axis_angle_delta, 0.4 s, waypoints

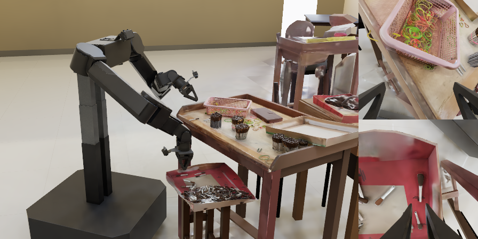R 414 -82 -179, 1 -1 -100, -58 82 -2, 19. L 368 224 65, 78 -3 -63, 27 -89 37, 99. Camera 998 -1725 695, -33 88 -34, 94 35 0

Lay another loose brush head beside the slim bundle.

right position: 0.2 0.1 -3.8; rotation: 0.83 0.48 -0.28 0.9; gripper: 1.9
left gripper: 9.9
